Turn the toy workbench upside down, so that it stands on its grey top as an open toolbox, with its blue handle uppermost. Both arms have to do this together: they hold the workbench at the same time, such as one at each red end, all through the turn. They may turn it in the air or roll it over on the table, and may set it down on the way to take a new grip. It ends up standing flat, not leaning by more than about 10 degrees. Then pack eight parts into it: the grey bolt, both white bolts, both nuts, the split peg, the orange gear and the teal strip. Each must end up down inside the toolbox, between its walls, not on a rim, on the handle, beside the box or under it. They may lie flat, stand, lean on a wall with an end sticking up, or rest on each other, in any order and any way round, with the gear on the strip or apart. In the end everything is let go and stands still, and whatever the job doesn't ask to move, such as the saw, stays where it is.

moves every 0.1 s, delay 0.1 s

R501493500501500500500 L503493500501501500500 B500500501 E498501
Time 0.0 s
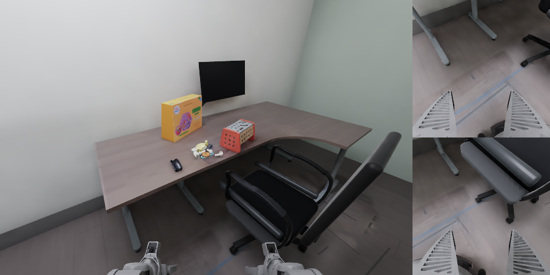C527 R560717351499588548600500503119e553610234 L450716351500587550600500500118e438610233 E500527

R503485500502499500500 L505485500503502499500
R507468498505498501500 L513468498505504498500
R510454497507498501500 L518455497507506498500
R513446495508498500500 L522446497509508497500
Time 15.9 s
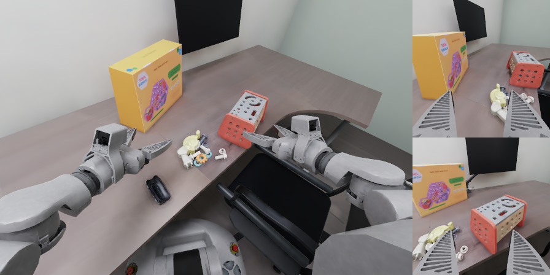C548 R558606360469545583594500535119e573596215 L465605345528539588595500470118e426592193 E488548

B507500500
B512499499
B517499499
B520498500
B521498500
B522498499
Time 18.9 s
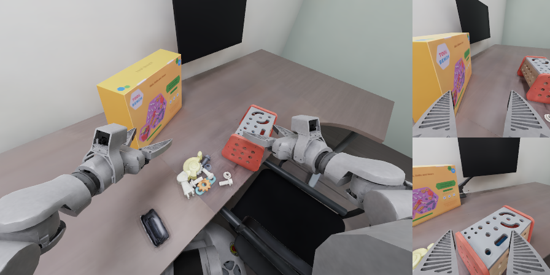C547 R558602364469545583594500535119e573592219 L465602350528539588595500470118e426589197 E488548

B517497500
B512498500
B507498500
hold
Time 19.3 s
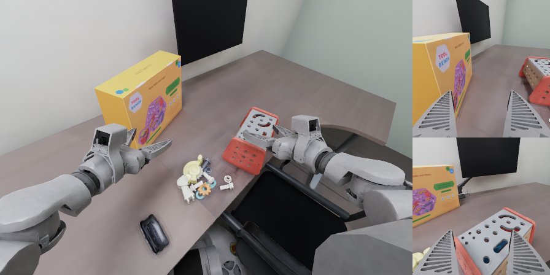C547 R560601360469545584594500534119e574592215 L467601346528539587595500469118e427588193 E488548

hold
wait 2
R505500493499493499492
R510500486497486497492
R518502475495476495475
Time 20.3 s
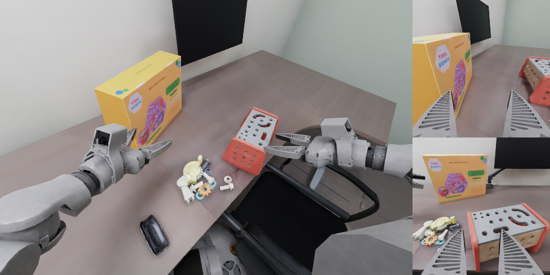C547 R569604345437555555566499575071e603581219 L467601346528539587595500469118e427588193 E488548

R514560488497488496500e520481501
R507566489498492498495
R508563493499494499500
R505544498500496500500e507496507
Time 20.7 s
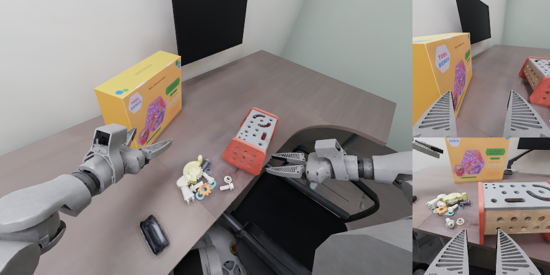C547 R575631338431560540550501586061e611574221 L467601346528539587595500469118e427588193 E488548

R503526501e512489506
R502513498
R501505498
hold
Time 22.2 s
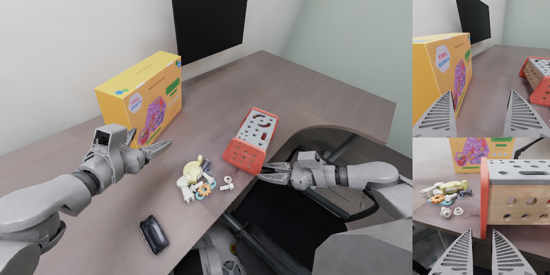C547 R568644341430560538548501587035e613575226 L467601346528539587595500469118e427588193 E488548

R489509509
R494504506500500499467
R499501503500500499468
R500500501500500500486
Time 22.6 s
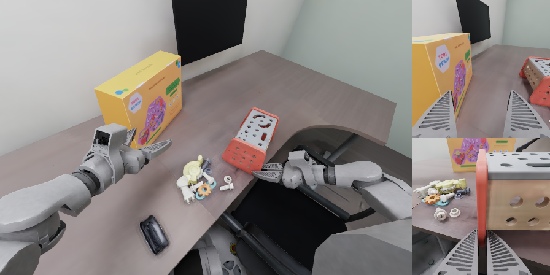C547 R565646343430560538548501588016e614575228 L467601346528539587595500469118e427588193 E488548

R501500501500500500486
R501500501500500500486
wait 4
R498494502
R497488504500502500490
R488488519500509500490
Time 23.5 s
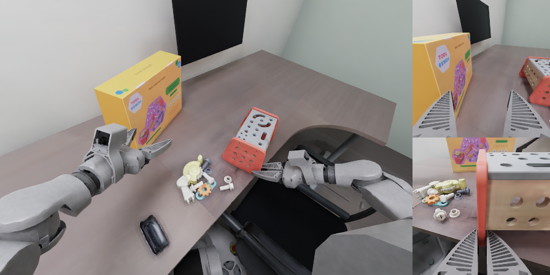C547 R565645344430561538549501587016e613576228 L467601346528539587595500469118e427588193 E488548

R479493533501516501490
R473496537501520501490
R473495538500523501490
R474494537500523501490
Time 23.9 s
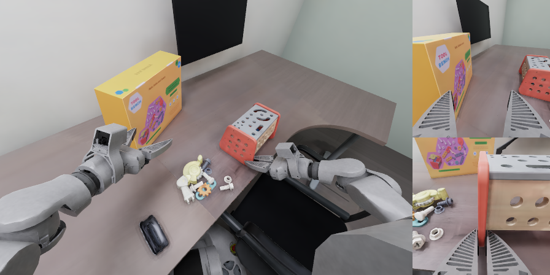C547 R557645358444561556571501570016e606581227 L467601346528539587595500469118e427588193 E488548

R476494536501523501490
R477494536501523501490
R477493536501523501490
R478492536501523501490
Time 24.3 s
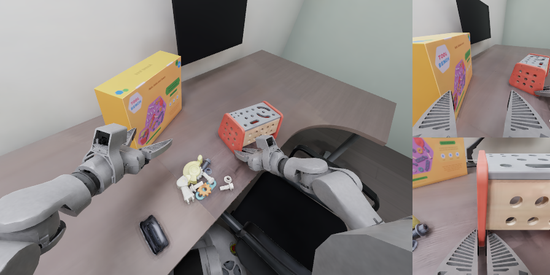C547 R548645371466562571590501543016e589592230 L467601346528539587595500469118e427588193 E488548

R480491536502523501490
R480491536502524501490
R480491535502524501490
R480493534501524502490
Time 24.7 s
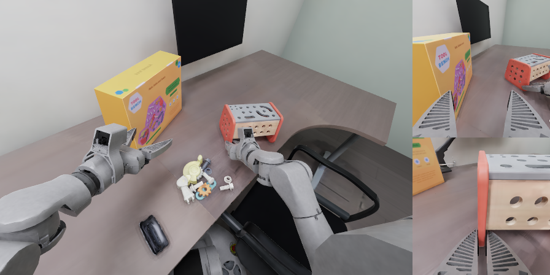C547 R540645384492561579599499510016e562599238 L467601346528539587595500469118e427588193 E488548

R480494533501524502490
R482497527501519502490
R484499521501514502490
R491504512501508501490
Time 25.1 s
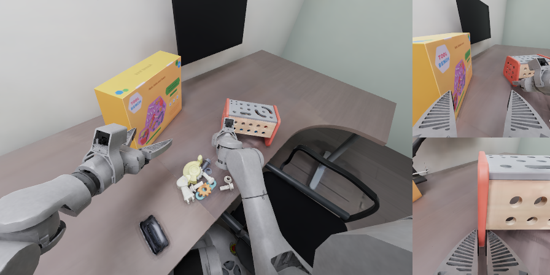C547 R535645393512561579599500485016e540598245 L467601345528539587595500469118e427588193 E488548

R495506505
R499505501500500500524e510504502
R499503500500500500524e512504503
R501501500500500499520
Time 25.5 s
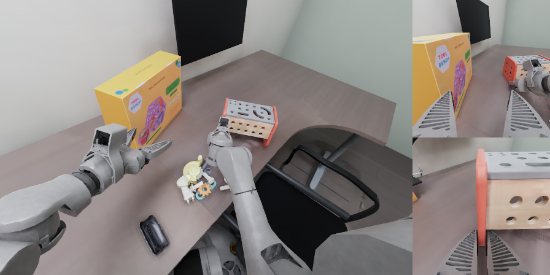C547 R533647395515560578598501480035e537598248 L467601346528539587595500469118e427588193 E488548

hold
hold
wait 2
R499496494 L507504504
R498490488 L513507507
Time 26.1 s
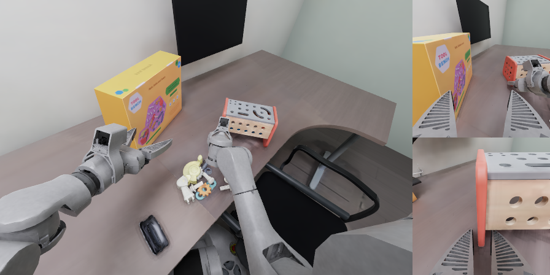C547 R533646395516560578598500480038e538598246 L468602346529539587595499469118e428589194 E488548

R499484475500500500507 L524515517501498500489
R501480465500500501507 L535521524501496500489
R517486457502500500505 L542525529501496500485
R530492452503499499500 L544525532501496500491
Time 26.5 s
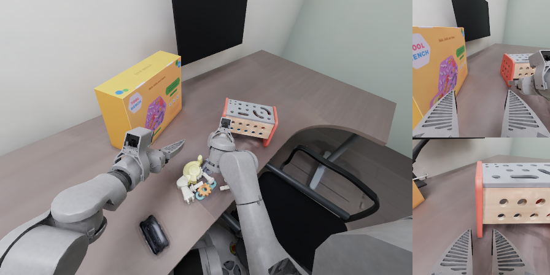C547 R534639385515559579598501481043e540597239 L480609352526540588596499472104e432593201 E488548

R546499458504499498505 L545525533501495500486
R557502466505499498500 L546525533501495500490
R563503476506498498505 L547525533501496500486
R563503482506497498500 L547525533501496500491
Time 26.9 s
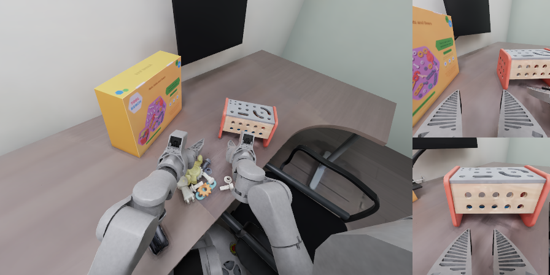C547 R552637371515553584598501482048e555595219 L500621364521540590598500478084e444600214 E488548

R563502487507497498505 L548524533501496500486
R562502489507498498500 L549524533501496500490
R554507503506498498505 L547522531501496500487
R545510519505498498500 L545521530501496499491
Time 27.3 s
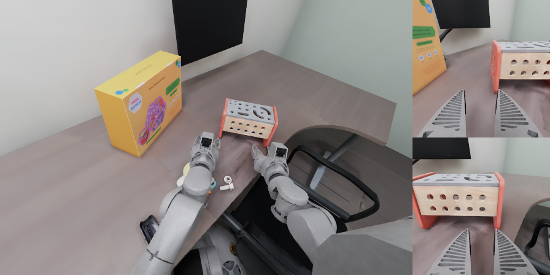C547 R578637368513544589599501486053e570589209 L519634376515540591599500483065e458601228 E488548

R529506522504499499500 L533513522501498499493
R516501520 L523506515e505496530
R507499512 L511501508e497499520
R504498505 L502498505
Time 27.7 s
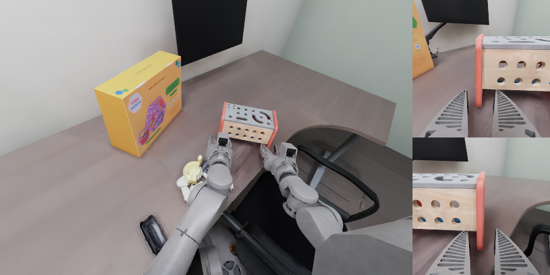C547 R588640375512540591599500487055e574591213 L531640383513539591599499486056e465599239 E488548

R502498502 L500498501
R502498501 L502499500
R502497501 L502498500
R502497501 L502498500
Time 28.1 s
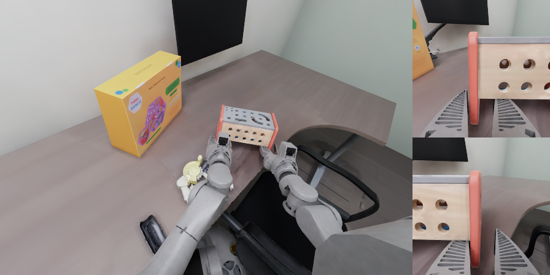C547 R588640376512540591599500487055e574592214 L530640384513539591599500486056e464599241 E488548

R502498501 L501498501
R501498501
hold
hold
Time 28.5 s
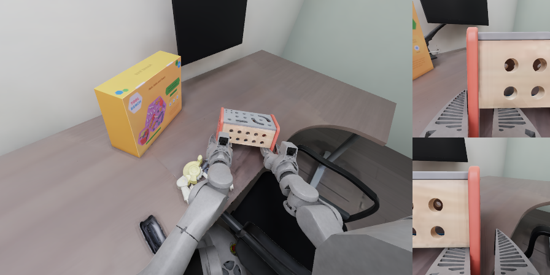C547 R588640376512540591599500487055e574592214 L531639384513539591599500486056e464599242 E488548

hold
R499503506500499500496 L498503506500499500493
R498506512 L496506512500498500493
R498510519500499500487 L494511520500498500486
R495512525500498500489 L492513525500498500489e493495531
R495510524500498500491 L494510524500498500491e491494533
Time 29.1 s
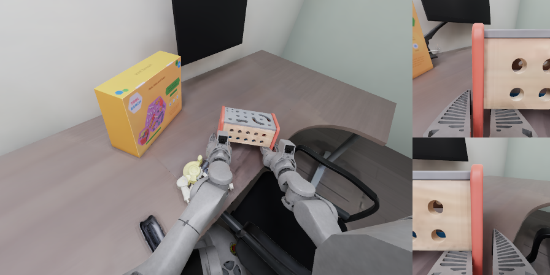C547 R588643381511540591599500488042e574594219 L530643389511539591599499488041e465598246 E488548

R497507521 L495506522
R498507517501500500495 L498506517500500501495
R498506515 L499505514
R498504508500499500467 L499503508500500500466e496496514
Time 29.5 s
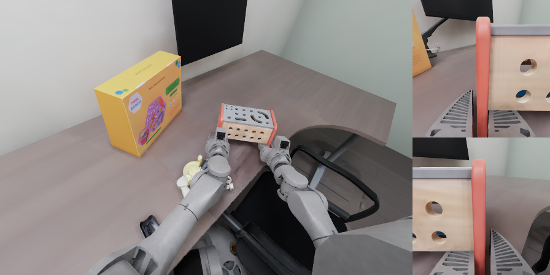C547 R588646390510539591599501489032e574597227 L529646397510539592599500489032e463596256 E488548

R498502503500499499468 L499501504500500500467e495498508
R500502500499500499481 L495500503500500501480
R500502499499500499481 L496500502500500501480
R500502499500500500481 L496501501500499501480
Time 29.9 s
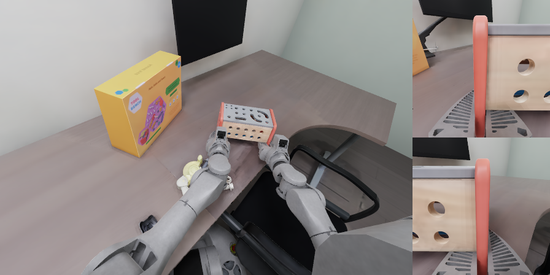C547 R587646391509539592599500490020e574597228 L530646397511539591599499489020e462595259 E488548

R500502499 L496501501
L496500501
L496500501
L496501501
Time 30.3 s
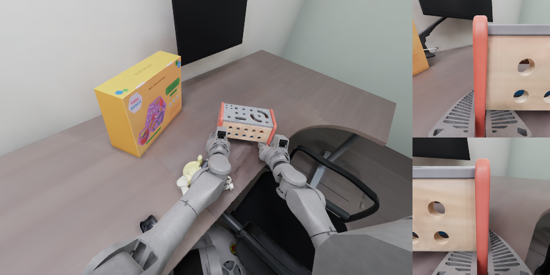C547 R587646391509539592599501490020e574597228 L530646397510539591599500489020e462595259 E488548

L496501501
L496500501
L496500501
L496501501
L496501501
L496500501
L496500501
L496501501
L496501501
R500502499499500500514 L496500501500500500514
R500502499499500500512 L496500501500500500511
R500502499500501500511 L496501501500499500510
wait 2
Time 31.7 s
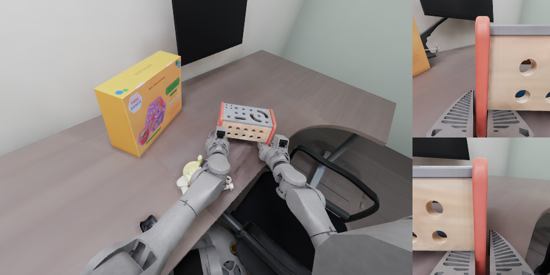C547 R588646391510539592599501489030e574597228 L529646398510539592599500489029e462595259 E488548

hold
hold
R499501493 L499500493
R498500487 L498500487
R498500479 L498501479
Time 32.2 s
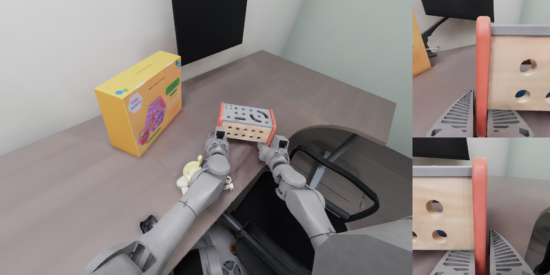C547 R587646389510539592599501489031e574597226 L528646396510539592599499490029e461596256 E488548

R498501474 L498501475e488508483
R498502477499500499494 L498503478500501501494e487506488
R498501483499500500494 L498503484500501501494
R499500491500500500472 L499503491499500501472
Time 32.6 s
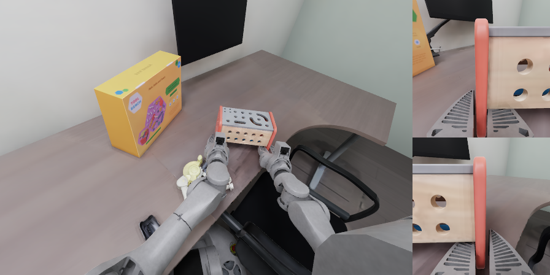C547 R586646381510539591599500489027e574594220 L528645389510538592599500489026e458598252 E488548

R502500496500500500476 L499503495499500500476
R503499499500500500481 L498503498499500500480
R503499500500500500481 L499503499499500500480
R504499500500501499481 L500503499499500500480
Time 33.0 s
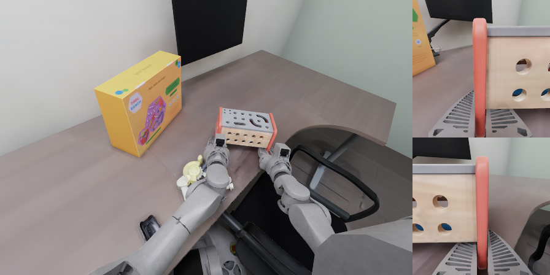C547 R585647380509540591600500490020e573594218 L528645387510538592599500489020e458598251 E488548

R504499500 L500503499
R504499500 L500503499
R504499500 L500503499
R504499500 L500503499
R504499500 L500503499
R504499500 L500503499
R504499500 L500503499
R504499500 L500503499
R504499500 L500503499
R504499500 L500503499
R504499500 L500503499
R504499500 L499503499
R504499500 L500503499
R504499505 L502501505
R504498511 L503499511
R508497520500502500490 L507499520
R511497526 L511499528500502500490
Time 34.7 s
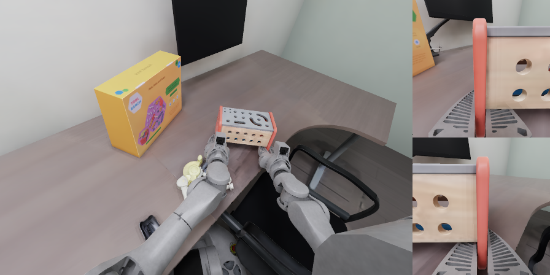C547 R586646383510540591599500489020e573595222 L528645392510539592599500489020e459597255 E488548

R513497529 L513499531e504485537
R513497530501502500490 L513499532500502500490e504482539
R510498524 L509499525
R508498517 L507500517
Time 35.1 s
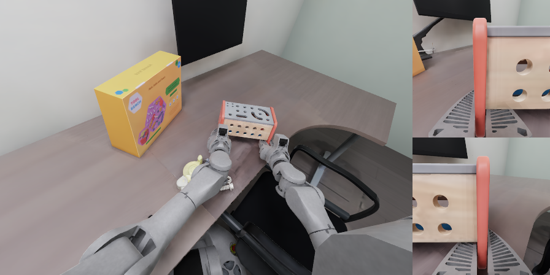C547 R589647393512540591599500487020e573598230 L532645402512539591599500487020e461592266 E488548

R506499509 L505501508
R504499504 L503501503e496495510
R503499502500501500535 L502502501500501500534e494497507
R502499501500501500535 L501501501500502500534
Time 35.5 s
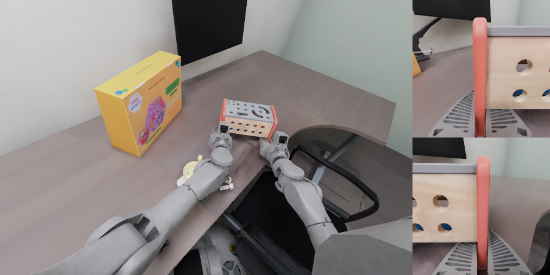C547 R591647396512540591599500487026e573599234 L533646405512539591599500487025e462589271 E488548

R501499501500500500529 L501501500500501500528
R500500500500500501506 L502500499500500500506
L502500499
L502499500
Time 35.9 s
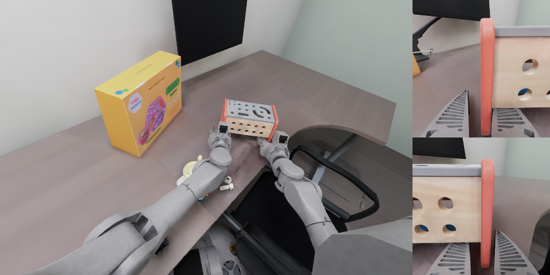C547 R591647396513540591599500486053e573599234 L533646405512539591599500487052e461589271 E488548

hold
R499500495 L500500493
R498500489500499500500 L499501486
R497500482500499500495 L496505477499499500496
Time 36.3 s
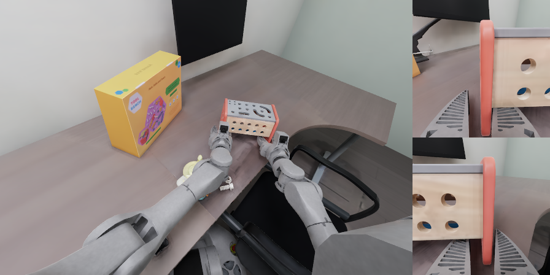C547 R591647395512540591599500486053e573599233 L534645404513538592599500486052e461590270 E488548

R497500478500499500495 L494506472499499501495
R498501481500499500487 L495506477499499501486
R499501486500499500491 L495505484499499501490e491505492
R500500493 L496505491e493502498
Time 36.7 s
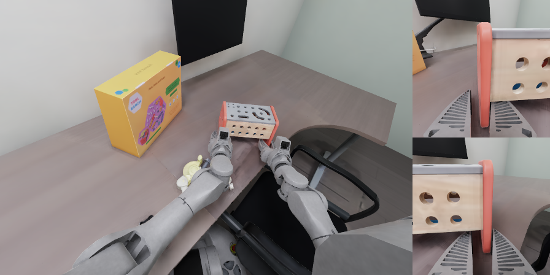C547 R590647388511540591599500488040e574597227 L533646395512539591599499488039e459594264 E488548

R500499498 L496503498
L497501500
L498501500
L498502500
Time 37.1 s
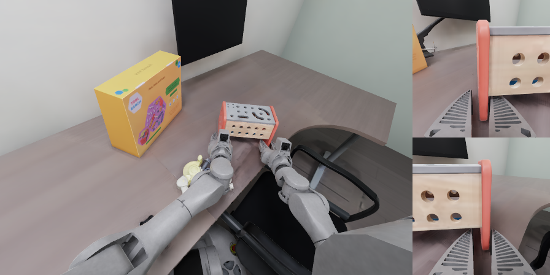C547 R589647387511540591599500488038e574596225 L533646394511539591599500488037e457594263 E488548

L498502500
L498502500
L498502500
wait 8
R501500499500498500500 L500499495500498500500
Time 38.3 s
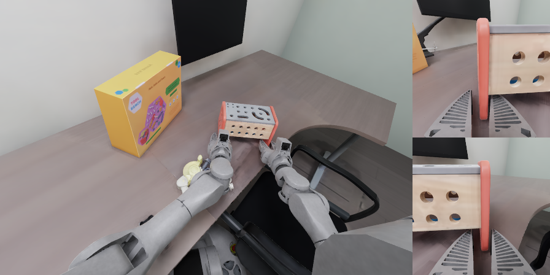C547 R589647387511540591599500488038e575596225 L532647394511539591599500488037e458594263 E488548

R502500498500496500500 L500499489500496500500
R502502497500495500500 L503499485501496499500
R502503496500495500500 L506497485501496499500
R502503497500496500493 L505497489501497499492
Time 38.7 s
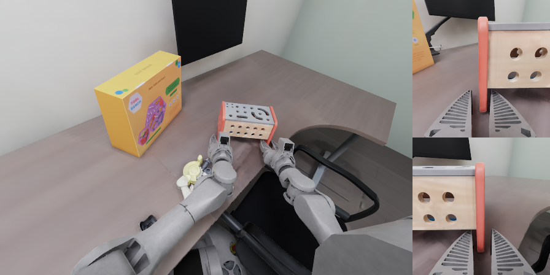C547 R590646386505539592600500494038e577595224 L530647390505539592600501495037e459595261 E488548

R501502498500498500493 L506497493500499499492
R500502499499499500466 L505498497500500499466
R500502499499499500470 L505497498501501500470
R503502499499500499485 L500498499501500500485
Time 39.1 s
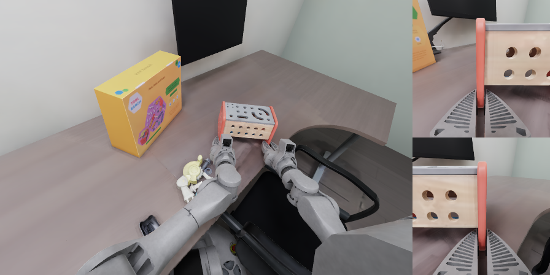C547 R589646386503539592600501497016e578595224 L532647388504540592600500495015e461595259 E488548

R503502499500501499485 L501498500501500500485
R503502499500501499485 L501497500501500500485
R503502499 L501497500
R503501499 L500497500
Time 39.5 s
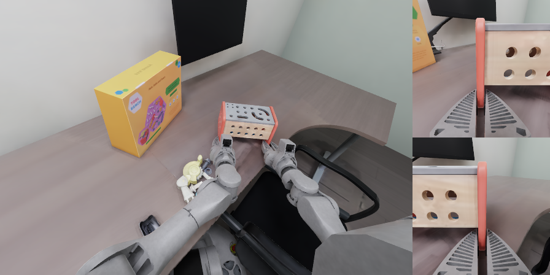C547 R590646386503539592600501496016e579595224 L532647388504539592600500495015e461595259 E488548

R503501499 L500497500
R503501500 L500497500
R503501500 L500498500
R503501500 L500498500
R503502500 L500497500
R503501500 L500497501
R503501500 L500498501
R503501500 L501498501
R503501500 L501497501
R503501500 L500497501
R503501500 L500498500
R502495500496501500490 L500492501497500500490
R501488500492501500490 L500486502493501500490
R500480501486502500490 L500479504486502500490
R500475502482503500490 L499474507482503501490
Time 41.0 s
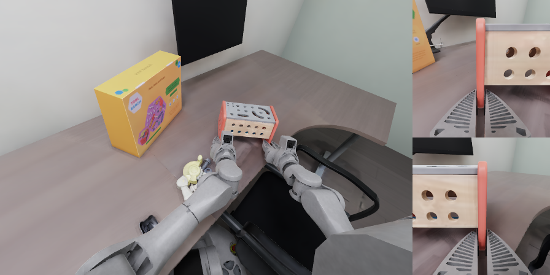C547 R589643385504550587600501494016e579596230 L532644388506550587600500493016e462594262 E488548

R500473503481503500490 L499471509481503501490
R500473504481503500490 L500471510482503501490
R501481506486502500490 L501478510487502502490
R502488507490502500490e516494550 L502486509492502502490
